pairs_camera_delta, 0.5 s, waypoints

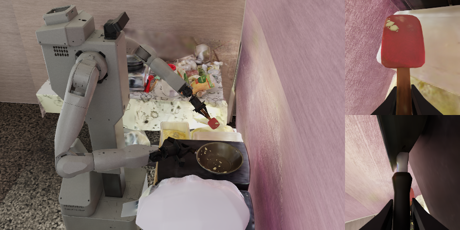R 92 184 1799, 89 -9 44, -23 75 62, 22. L 228 9 2122, 63 77 -13, -76 64 9, 17. Camera 1473, 0 -83 -56

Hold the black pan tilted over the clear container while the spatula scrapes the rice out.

R: position x=-2 y=+0 z=+6 rotation rx=+0.8 ry=-0.4 rz=+0.8 grip=-22 | L: position x=+8 y=+50 z=-29 rotation rx=-9.9 ry=-19.5 rz=+1.3 grip=-17
